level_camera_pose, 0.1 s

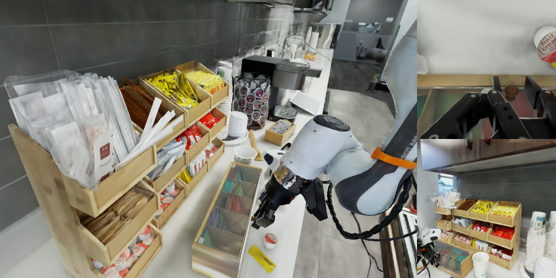R 164 517 476, -29 95 11, -33 1 -95, 35. Camera 559, 2 48 88, 100 -5 0
R541629369471595511467501405035

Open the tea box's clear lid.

R541629369471595511467501406000
